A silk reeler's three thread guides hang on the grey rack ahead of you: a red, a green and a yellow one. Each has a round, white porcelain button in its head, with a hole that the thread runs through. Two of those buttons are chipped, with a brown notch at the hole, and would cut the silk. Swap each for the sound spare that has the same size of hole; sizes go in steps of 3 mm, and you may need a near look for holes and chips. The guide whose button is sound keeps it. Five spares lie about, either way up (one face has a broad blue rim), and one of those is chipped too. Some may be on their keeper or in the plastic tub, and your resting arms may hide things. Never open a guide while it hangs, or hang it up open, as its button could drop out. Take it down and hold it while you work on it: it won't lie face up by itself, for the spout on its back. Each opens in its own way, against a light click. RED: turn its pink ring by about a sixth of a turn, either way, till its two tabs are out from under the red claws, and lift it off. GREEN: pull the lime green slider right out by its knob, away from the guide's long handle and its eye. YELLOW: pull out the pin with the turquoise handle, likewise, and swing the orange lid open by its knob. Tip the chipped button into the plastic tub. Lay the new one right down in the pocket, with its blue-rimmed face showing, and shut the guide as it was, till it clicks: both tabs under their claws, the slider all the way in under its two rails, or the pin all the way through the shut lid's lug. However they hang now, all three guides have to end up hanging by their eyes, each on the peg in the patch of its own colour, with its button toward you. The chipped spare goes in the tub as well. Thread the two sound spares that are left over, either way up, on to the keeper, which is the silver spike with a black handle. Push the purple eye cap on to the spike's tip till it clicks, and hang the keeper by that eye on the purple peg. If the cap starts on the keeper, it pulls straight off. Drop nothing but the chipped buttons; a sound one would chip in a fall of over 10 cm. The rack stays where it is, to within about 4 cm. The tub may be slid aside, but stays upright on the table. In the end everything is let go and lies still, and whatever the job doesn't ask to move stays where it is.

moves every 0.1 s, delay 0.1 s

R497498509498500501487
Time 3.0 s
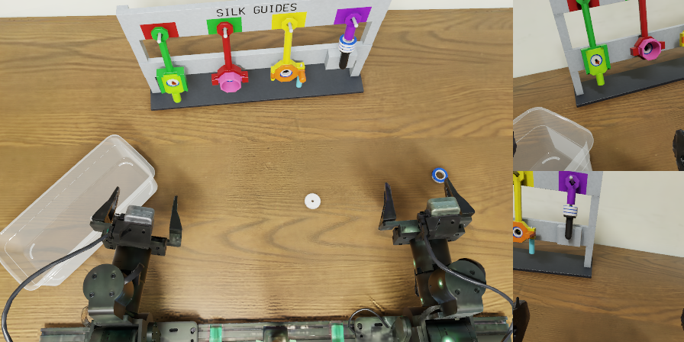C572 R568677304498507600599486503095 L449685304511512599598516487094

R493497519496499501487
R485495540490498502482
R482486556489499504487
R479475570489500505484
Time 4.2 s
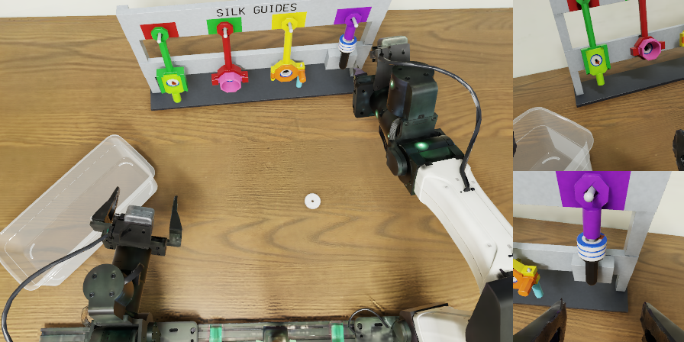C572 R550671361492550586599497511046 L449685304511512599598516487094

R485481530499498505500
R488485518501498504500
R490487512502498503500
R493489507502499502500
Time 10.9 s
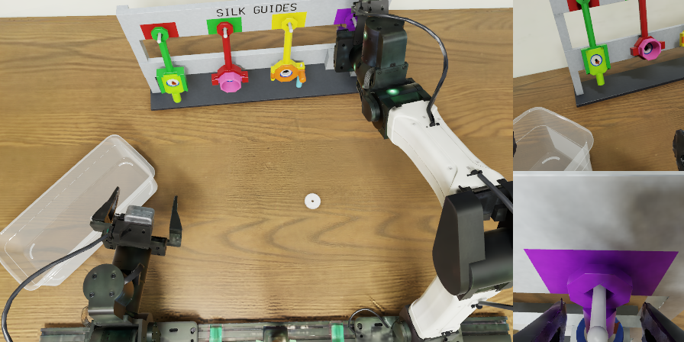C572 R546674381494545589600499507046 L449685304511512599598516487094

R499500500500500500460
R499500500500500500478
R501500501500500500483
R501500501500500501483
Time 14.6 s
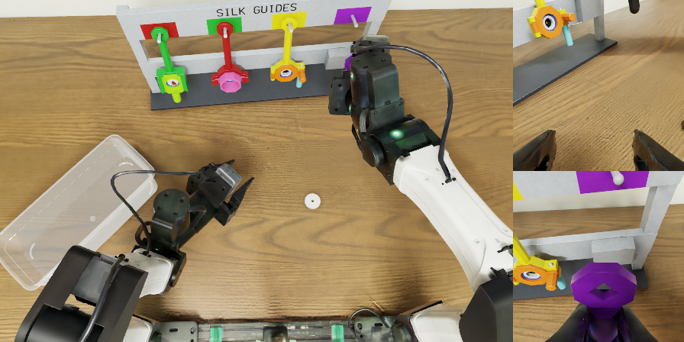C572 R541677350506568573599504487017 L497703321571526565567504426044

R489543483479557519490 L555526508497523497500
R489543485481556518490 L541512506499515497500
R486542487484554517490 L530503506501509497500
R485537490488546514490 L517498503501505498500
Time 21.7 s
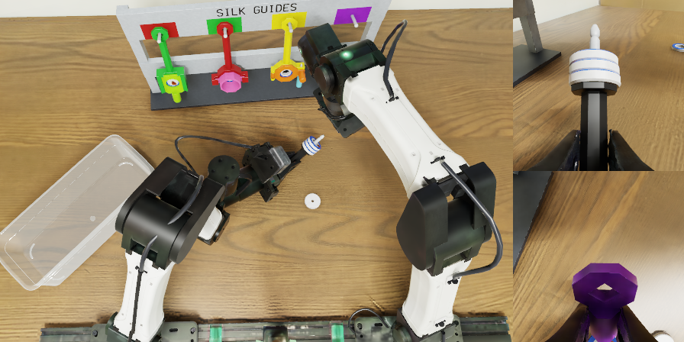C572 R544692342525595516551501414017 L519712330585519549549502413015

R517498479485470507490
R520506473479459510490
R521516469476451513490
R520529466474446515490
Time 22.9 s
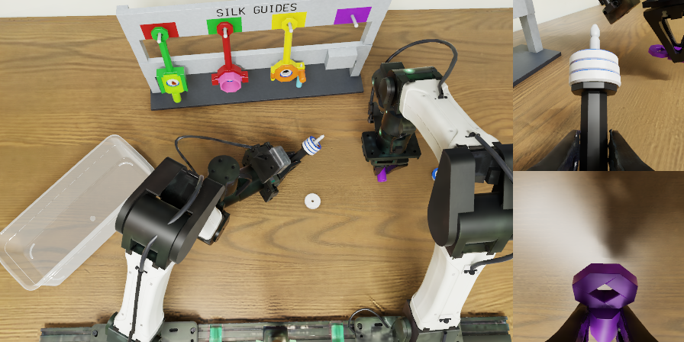C572 R565717322504596474600497505017 L519712330585519549549502413015

R497524495496497503490
R497519494495499502490
R497516494495500502490
R497513495496500502490
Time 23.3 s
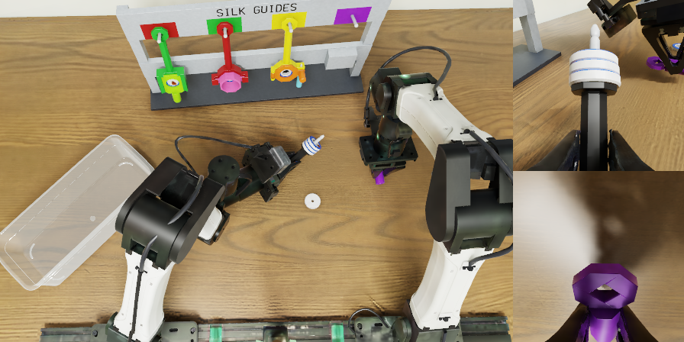C572 R565720322504596474600497507017 L519712330585519549549502413015

R496512495496500502490
R496512495496500502490
R497512495496500502490
R497510496497500502490
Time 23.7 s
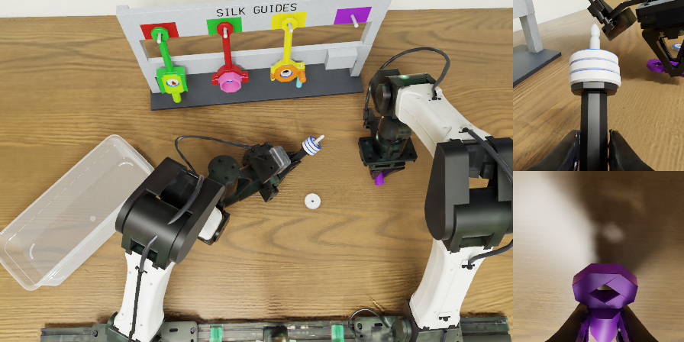C572 R564722321504596472600498507017 L519712330585519549549502413015

R498506497
R499503499
hold
R500501500500500500525
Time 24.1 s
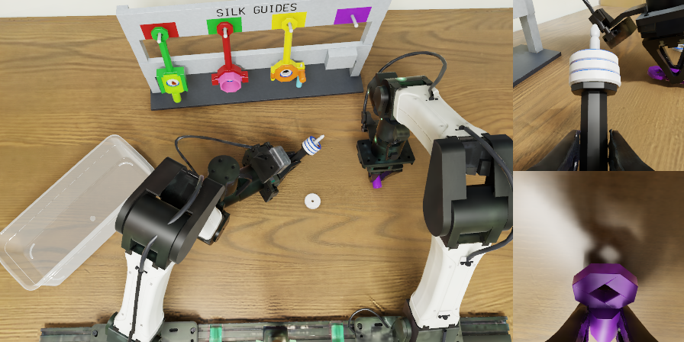C572 R564723321502596471600500507017 L519712330585519549549502413015

R500500500500500499525
R500500500500500499519
hold
hold
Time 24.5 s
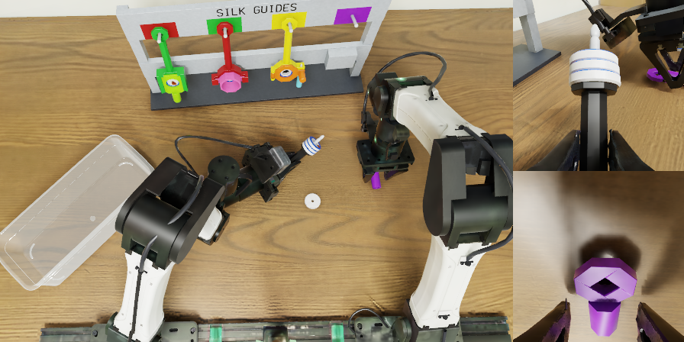C572 R564723321502596471600500507041 L519713330585519549549502413015

hold
R500491500
R500483499
R494461505504503505515
R488441512509506510515
R475425528520513521509
R465417538527519529500
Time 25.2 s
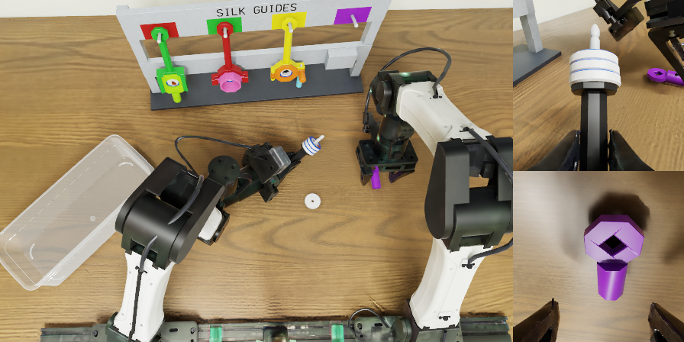C572 R562713320495596471600507503056 L519713330585519549550502413015

R456424538529523537500
R450434537529524543500
R448455529525522542500
R447472517517519541500
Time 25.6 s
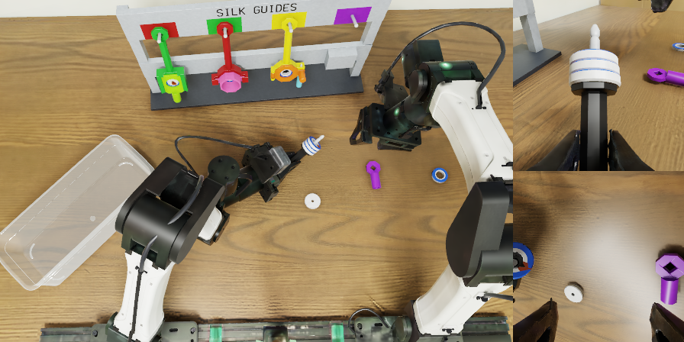C572 R550696334458590511590543492057 L519713330585519549550502413015

R452491507507513531500
R457500501501508522500
R466500498499504513500
R474497497498502508500
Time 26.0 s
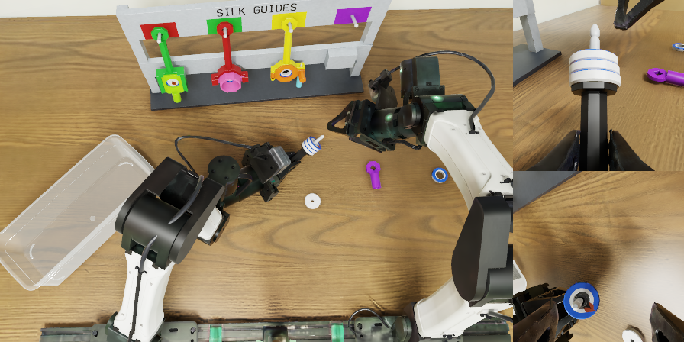C572 R540699338441577524577563487057 L519713330585519549550502413015

R485494497498501505500
R490493498500500504500
R492493499500499503500
R492493498
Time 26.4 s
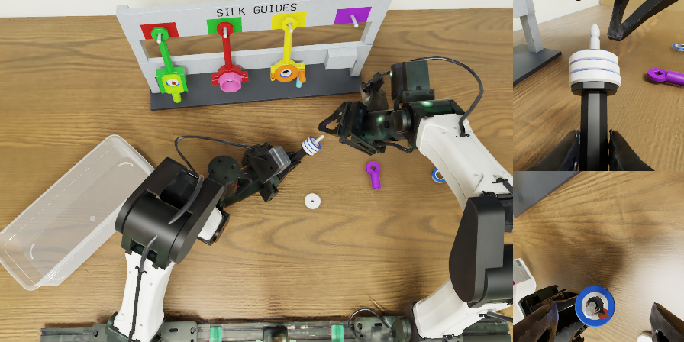C572 R537699338439575524574565484057 L519713330585519549550502413015

R492493499
R493493499
R494493499
R496494500
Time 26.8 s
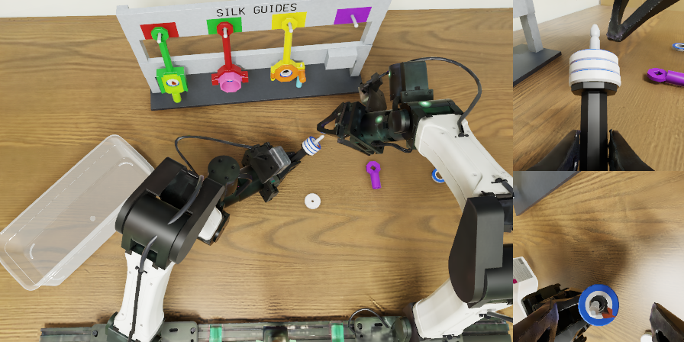C572 R535699337437574523573566484057 L519713330585519549550502413015

R498494500
R499495501
R500495502
R500495502
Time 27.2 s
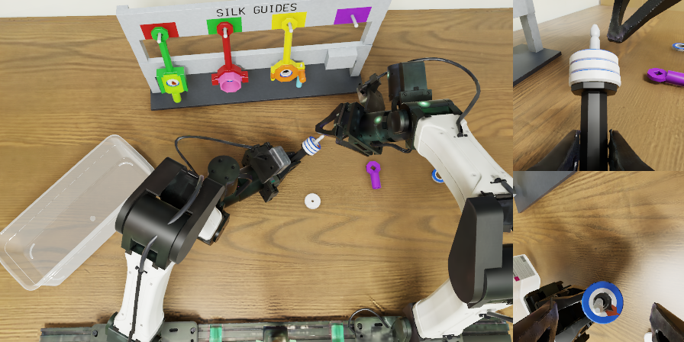C572 R535699337437574522573567484057 L519713330585519549550502413015

R500495502
R500495503
R500495503
R500495502
R500497501
R500497501
R500498501
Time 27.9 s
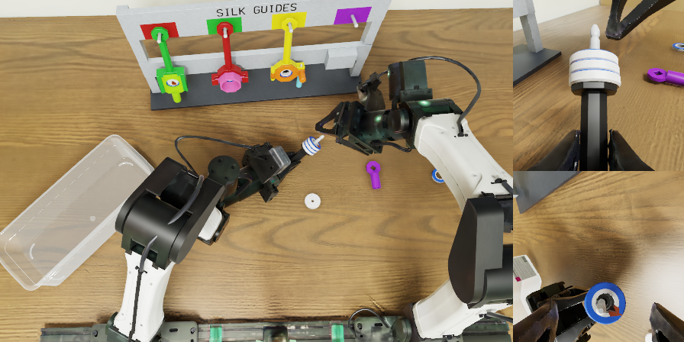C572 R535698337437574523573567484057 L519713330585519549550502413015

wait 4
R497504499
R494508498500501501500
R491513496
R490519491
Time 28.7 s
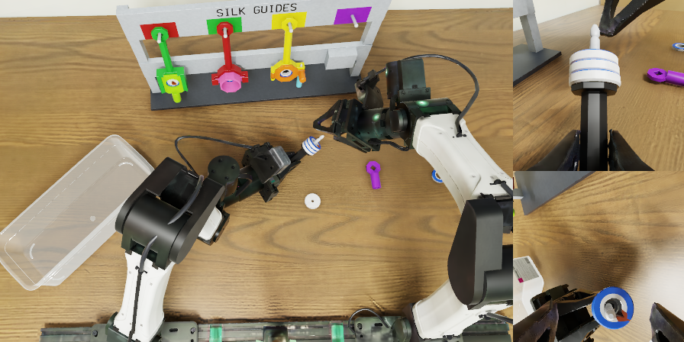C572 R533697339436572526572568488057 L519713330585519549550502413015

R492524487495501501500
R494523488495502501500
R498520490495502500500
R500518490495501500500
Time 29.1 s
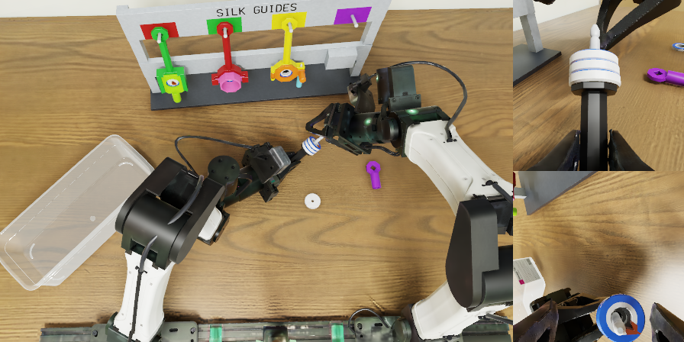C572 R530700338435571526571569487057 L519713330585519549550502413015

R501515491496501499500
R502515492496501499500
R502515492496501499500
R502515492496501499500
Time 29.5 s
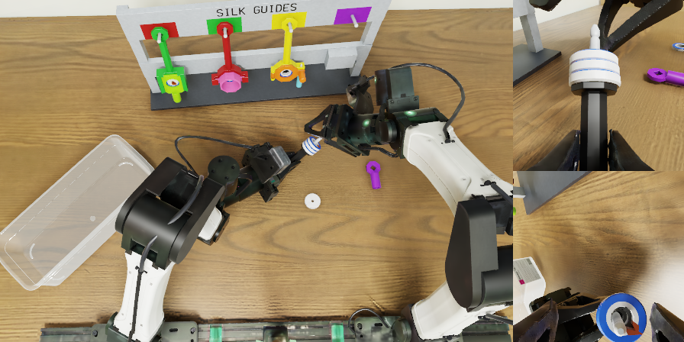C572 R529701337435571525571569486057 L519713330585519549550502413015

R502513493497501499500
R502509496
R501506498
R501503500
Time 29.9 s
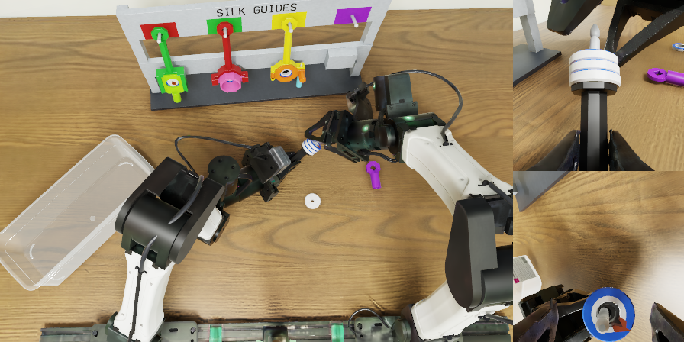C572 R530703336435572524571569484057 L519713330585519549550502413015

R501502500
R500502500
R500502500
hold
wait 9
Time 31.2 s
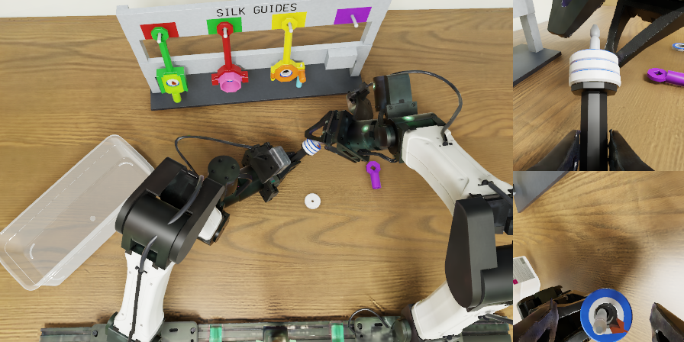C572 R530703336436573524571568484057 L519713330585519549550502413015

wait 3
R501501500
R501502500499499500500
hold
hold
R501497501
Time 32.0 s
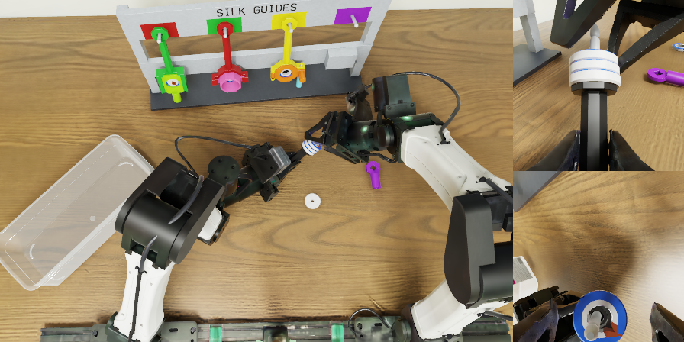C572 R530705336436573523571568483057 L519713330585519549550502413015

R501496501
R501496501
R500496502
R500495503
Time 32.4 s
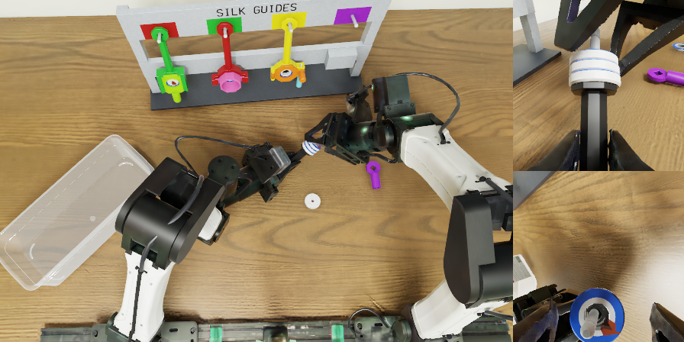C572 R530705335436573522572568483057 L519713330585519549550502413015

R500495503
R500496503
R499495503
R499496502
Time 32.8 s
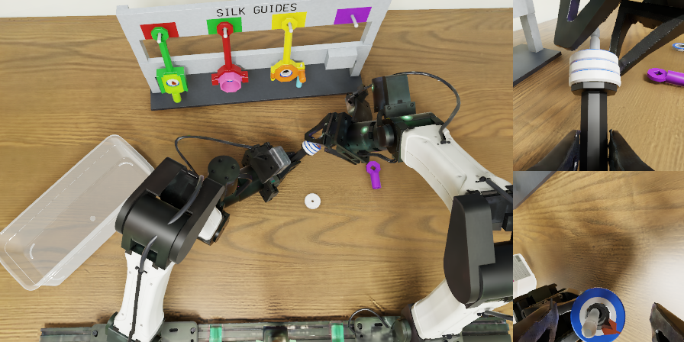C572 R530705335436573522572568484057 L519713330585519549550502413015

R499497502
R500498501
hold
hold
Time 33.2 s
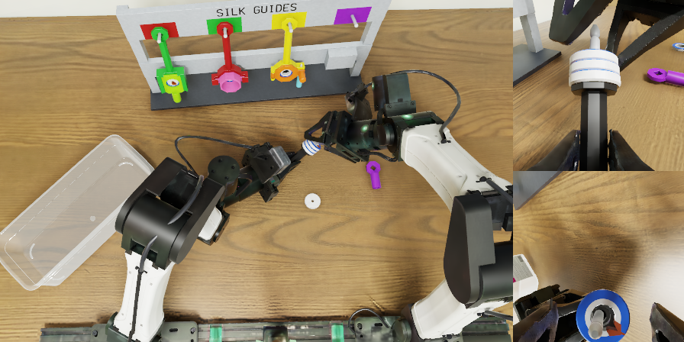C572 R530704336435573523571568484057 L519713330585519549550502413015

hold
R500500500500500500460
R500500500500500500460
R500500500500500500464
R500500500500500500468
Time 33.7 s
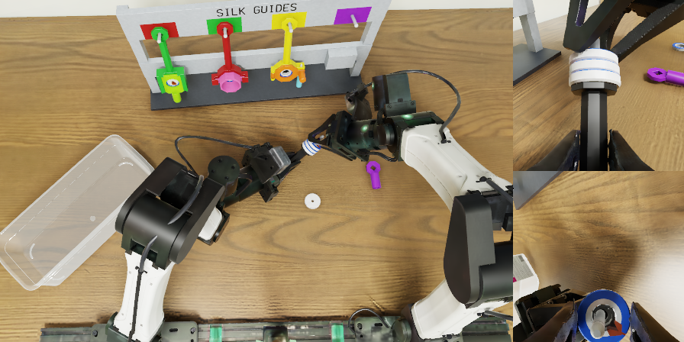C572 R530704336435573523571568484032 L519713330585519549550502413015

R500500500500500500468
R500500500500500500468
R503496501
R505492502499501502490
R510487506
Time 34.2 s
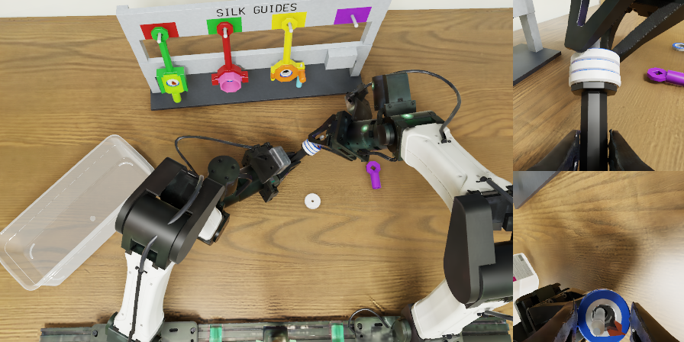C572 R530704335435573521571568483032 L519713330585519549550502413015

R516484509
R518482511
R518483512
R515486510
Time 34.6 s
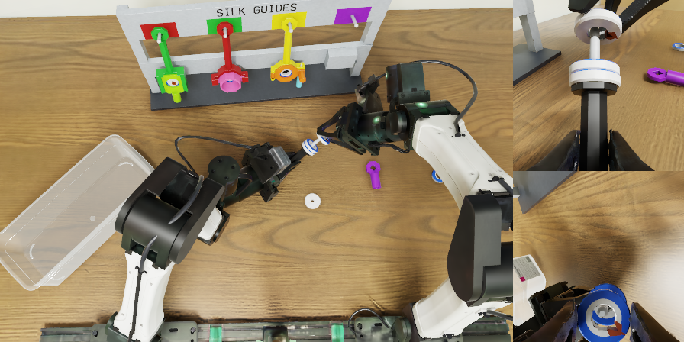C572 R535698338435573522570569482032 L519713330585519549550502413015

R514490509
R509498505
R505502503
R502504501
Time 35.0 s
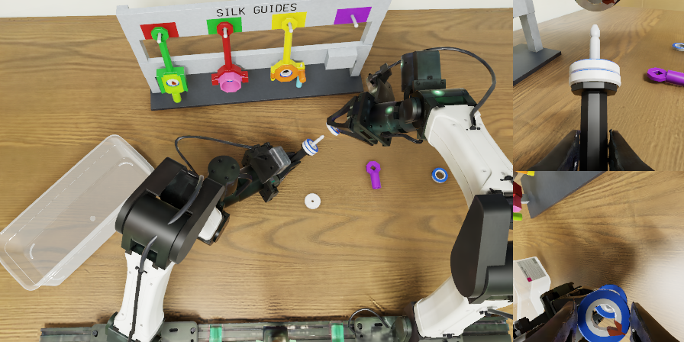C572 R538694340434572523570569484032 L519713330585519549550502413015

R502504501
R502504501
R502503501
hold
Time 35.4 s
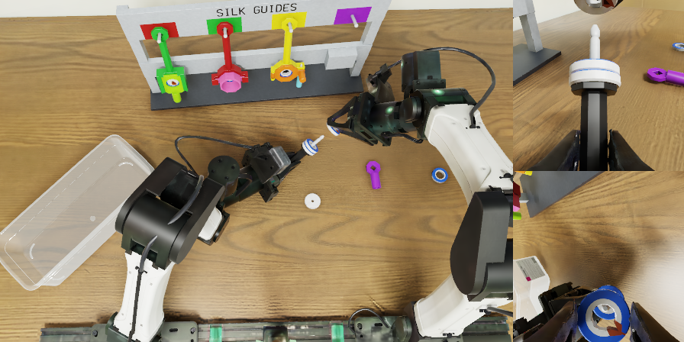C572 R538695340434572522570569483032 L519713330585519549550502413015

hold
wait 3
R495495492503496497490
R489490484506492494490
R480481464515483487490
